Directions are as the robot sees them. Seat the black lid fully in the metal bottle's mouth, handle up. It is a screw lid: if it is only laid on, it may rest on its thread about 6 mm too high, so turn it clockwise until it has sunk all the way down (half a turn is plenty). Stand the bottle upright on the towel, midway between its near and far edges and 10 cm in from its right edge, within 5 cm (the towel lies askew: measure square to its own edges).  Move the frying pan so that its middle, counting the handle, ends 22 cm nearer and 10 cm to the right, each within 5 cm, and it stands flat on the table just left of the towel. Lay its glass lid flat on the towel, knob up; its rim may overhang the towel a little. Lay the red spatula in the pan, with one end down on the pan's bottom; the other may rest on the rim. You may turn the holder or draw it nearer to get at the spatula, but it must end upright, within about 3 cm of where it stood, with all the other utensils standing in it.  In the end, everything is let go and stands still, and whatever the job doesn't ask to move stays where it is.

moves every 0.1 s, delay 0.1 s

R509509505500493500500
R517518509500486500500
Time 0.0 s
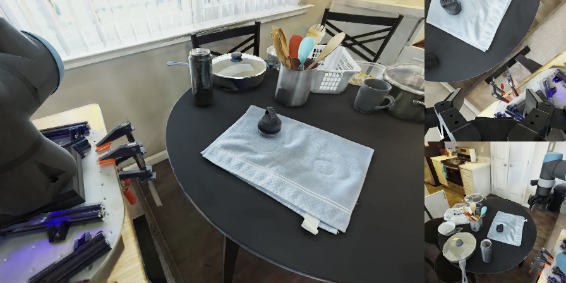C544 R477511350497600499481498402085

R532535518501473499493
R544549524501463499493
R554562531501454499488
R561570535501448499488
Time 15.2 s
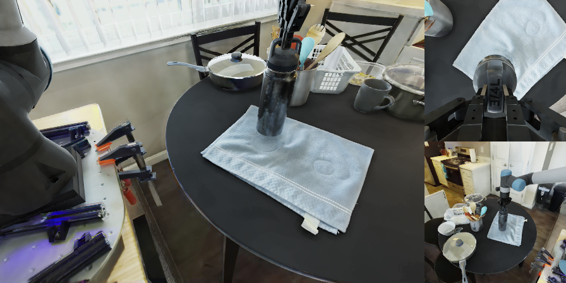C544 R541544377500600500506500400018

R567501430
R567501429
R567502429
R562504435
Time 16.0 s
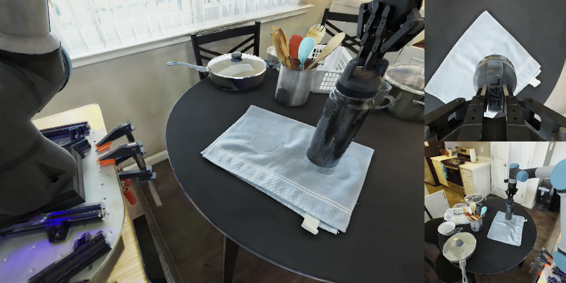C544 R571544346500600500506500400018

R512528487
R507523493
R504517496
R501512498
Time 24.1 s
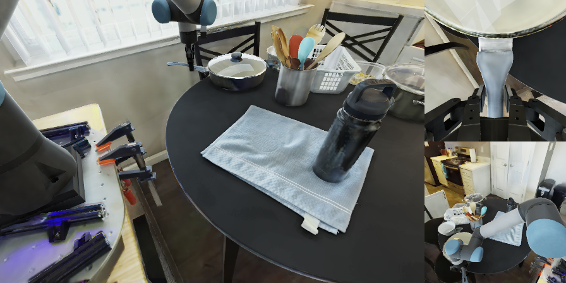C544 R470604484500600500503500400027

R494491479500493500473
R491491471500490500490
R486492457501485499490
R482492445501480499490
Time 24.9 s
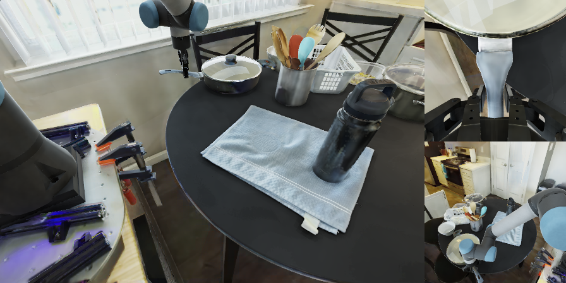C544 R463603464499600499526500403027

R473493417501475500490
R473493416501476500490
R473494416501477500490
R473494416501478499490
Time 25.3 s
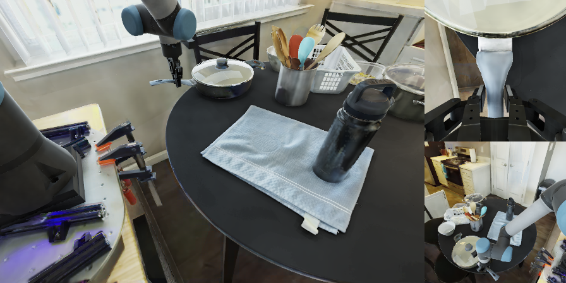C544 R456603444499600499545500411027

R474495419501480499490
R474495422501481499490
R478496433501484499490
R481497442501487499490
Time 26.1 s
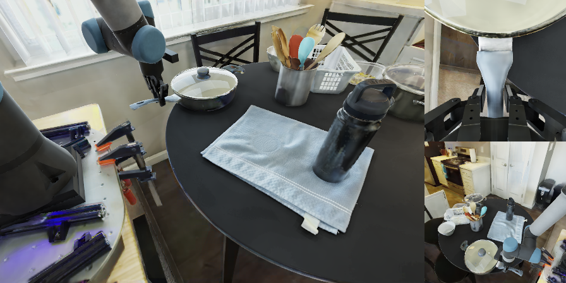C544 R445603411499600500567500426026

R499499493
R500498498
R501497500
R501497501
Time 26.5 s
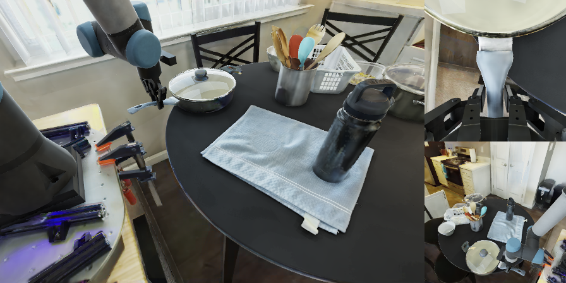C544 R444604408500600500569500428026

R501497501
R501498501
R501498501
hold
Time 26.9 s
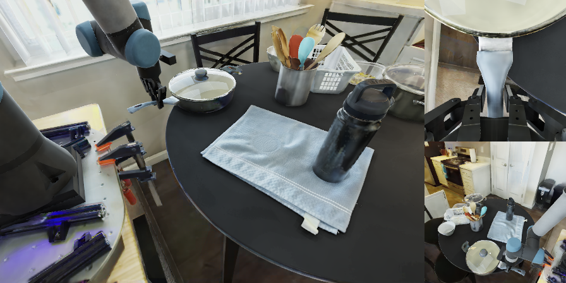C544 R444603408500600500569500428026

hold
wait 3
R500500501500500500533
R500500501500500500533
R501488501499500500533
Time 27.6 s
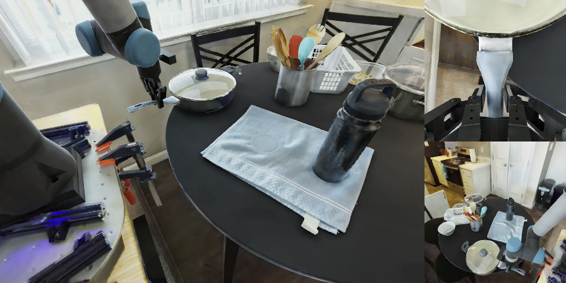C544 R445603408500600501569500428026

R502477502499500500533
R512464512499500500533
R522455522499501501518
R537454537500502501507
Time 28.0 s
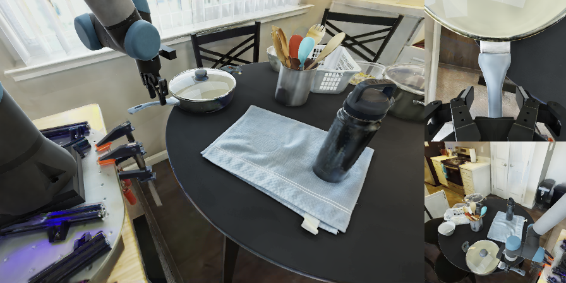C544 R446598410500600500569500427059

R549457548500503501507
R558460557500504500509
R563463562500504500508
R565466564500504500509
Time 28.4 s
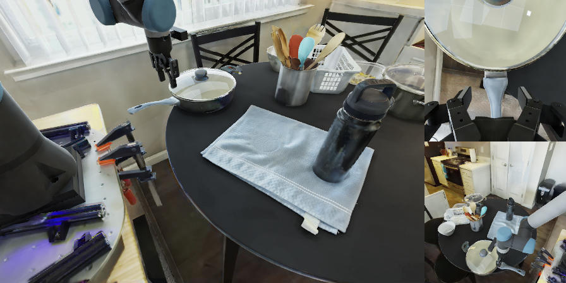C544 R457587420500600500567500426065

R566468564499504501508
R561471559499504501508
R557474554499504501506
R546480544499503501505
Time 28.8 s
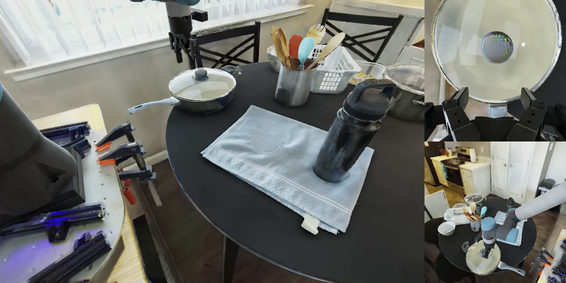C544 R472579436500600500565500424073

R536485534
R524492522
R514497513
R508500506
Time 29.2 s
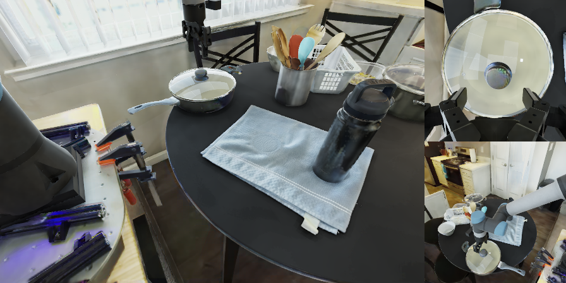C544 R482574445500600500564500423077

R504502502
R502503500
R500504499
R500503499
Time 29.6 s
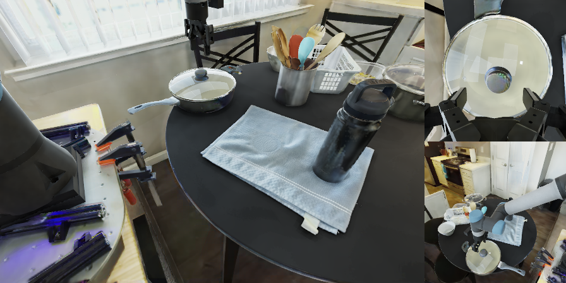C544 R484573447500600500563500423078

R499502499
hold
hold
hold
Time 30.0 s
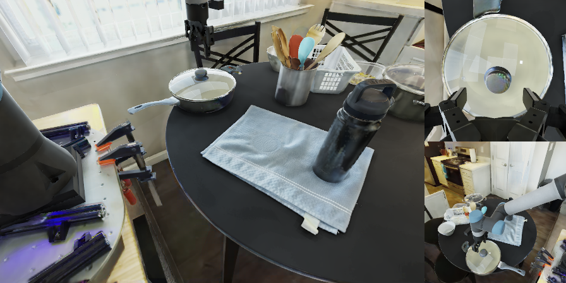C544 R484574446500600499563500423078

R498509496
R497518492501500500500
R496529490
R496537489
R497540491
R497540494
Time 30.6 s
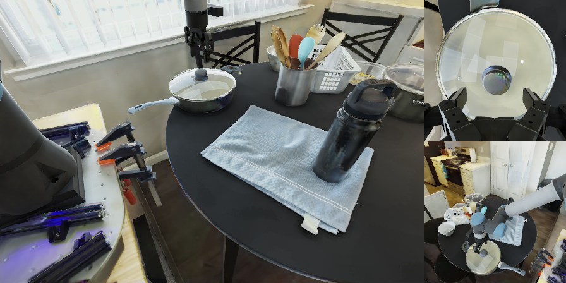C544 R483580444500600500563500422078

R498534496
R499528498
R499520499
R499515499
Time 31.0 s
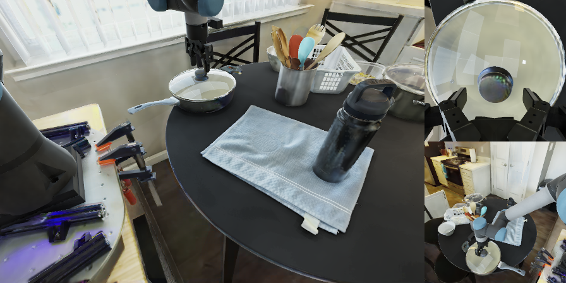C544 R482588443500600500563501422078

R499509499
R499506499
R500503499500500499460
R500502499500500499460
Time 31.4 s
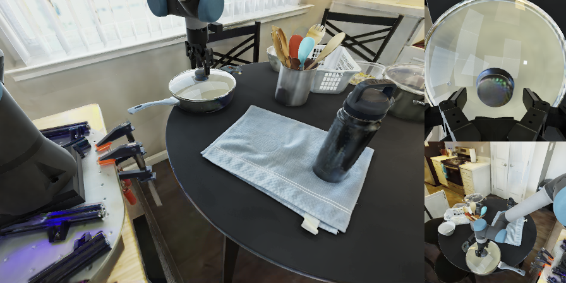C544 R482591443500600500563501422078

R500500500500500500460
hold
R499498500500500500460
R499496500500500500460
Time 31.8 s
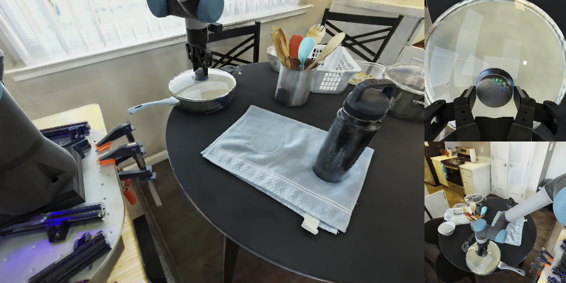C544 R483591443500600500563500422051

R501484497500500500460
R504472494500500500460
R518470476500501500460
R533473458
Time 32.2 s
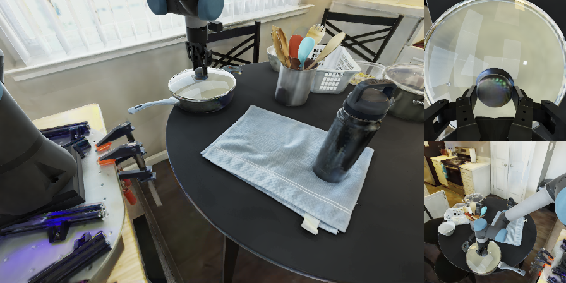C544 R483589442500600500563500422049

R547480440501502499490
R557487426501503499490
R563492418501503499490
R566495414501504499490
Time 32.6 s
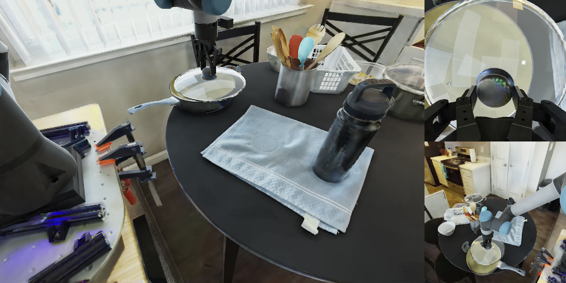C544 R492584430500600500562500421049

R567497413500503500490
R568497412500503500490
R568497411500503499490
R569497411501503499490
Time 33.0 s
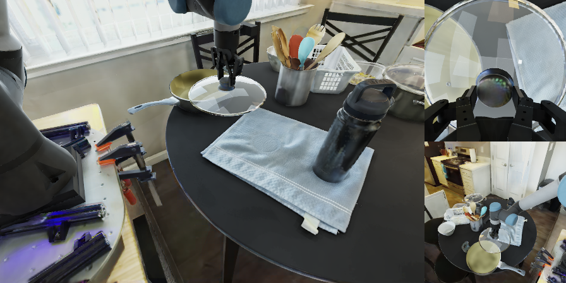C544 R508584409499600500559500420049

R568498411501503499490
R568498412501503499490
R559510423500503499490
R551522434
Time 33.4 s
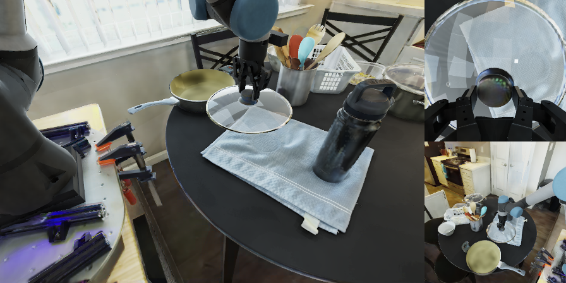C544 R524585387499600500557501418049

R537538454
R525550471
R515550484
R509547492
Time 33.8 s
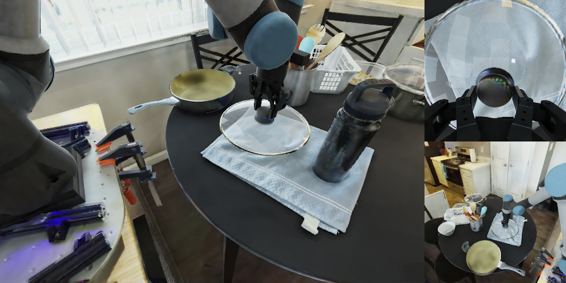C544 R534593374499600500556500417049

R505539496
R503532498
R502522499
R501513499
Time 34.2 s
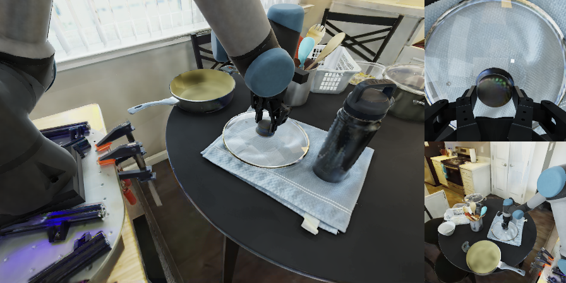C544 R535603373500600500556500417049

R501507500
R501503500
hold
hold
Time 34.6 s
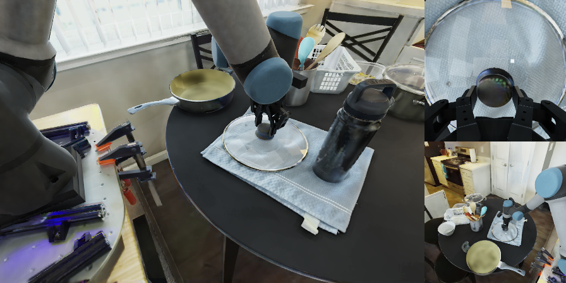C544 R535606373500600500556500417049

hold
hold
R500499500500500500526
R500498500500500500526
R501485500500500500526
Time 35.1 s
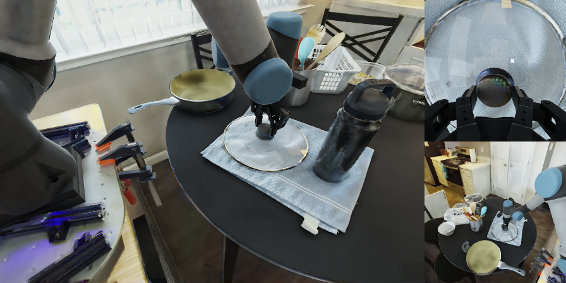C544 R535606373500600500556500417049

R502471501500500500526
R513451507500501500521
R524435513500502500506
R543428523500503500489
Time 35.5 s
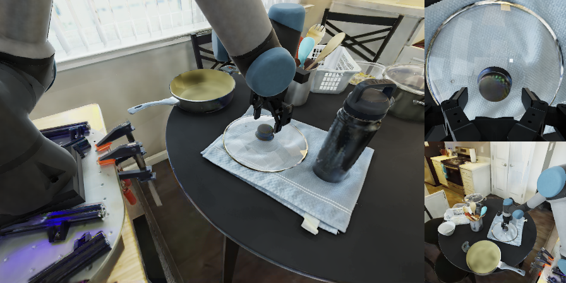C544 R536600373500600500556500417074

R557426531500503500489
R569427537500504500485
R575428541500504500486
R578429543500504500484
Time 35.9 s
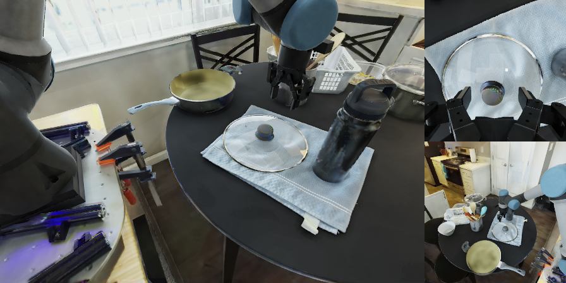C544 R549583379500600500554500416064

R579431544500504500486
R580432544500504500483
R580433545500504500486
R577438547500505500483
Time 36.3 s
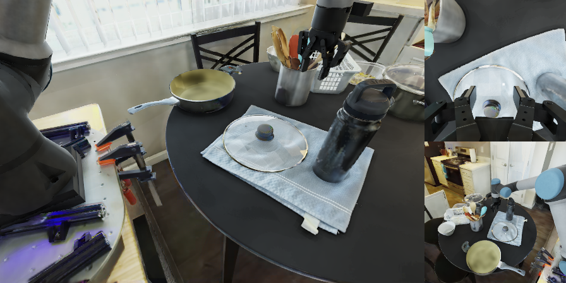C544 R569566389500600500551500414051

R574442549500505500485
R554468552500504500489
R535492555500503500492
R512517553
